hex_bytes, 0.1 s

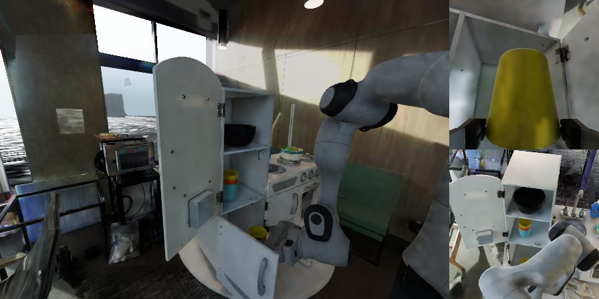R 167 488 586, -77 27 58, -60 0 -80, 72. Camera 755, 1 23 97, 100 -2 0

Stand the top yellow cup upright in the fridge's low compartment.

83A8008D57FD81E8021DA
